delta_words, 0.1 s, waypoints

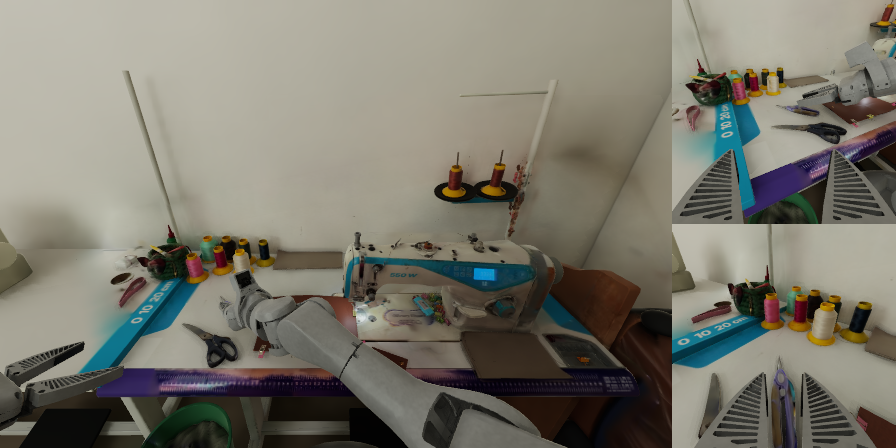R -286 532 575, -57 47 68, 77 0 64, 45. L -466 473 351, 37 47 80, 91 0 -41, 119. Base. Camera 582, 0 45 89, 100 0 0

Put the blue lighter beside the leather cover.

R right 0 tipaway 0 open 1 L right 0 tipaway 0 B499500500
